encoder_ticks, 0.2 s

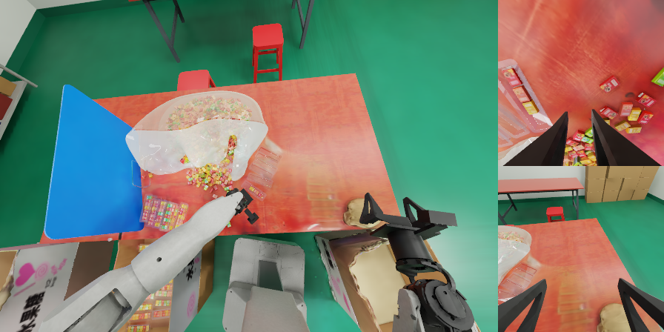R joints 32 -3 -3 126 -4 -27 -1, 436 -251 386, 92 -2 -40, -2 -100 0, 89. L joints 11 32 -52 -79 -63 -1 63, 404 173 56, 4 3 -100, -75 66 -1, 28. Torso joints -88. Base. Head 15 60. Camera 353 67 840, 29 11 -95, 13 -99 -8
2411,2009,2015,3477,1998,1740,2042,89,2168,2411,1457,1145,1333,2035,2761,28,-88,0,0,2048,2218,2732

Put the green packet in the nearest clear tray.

2411,2009,2015,3477,1998,1740,2042,89,2137,2465,1438,1093,1317,1994,2729,29,-88,0,0,2048,2218,2732
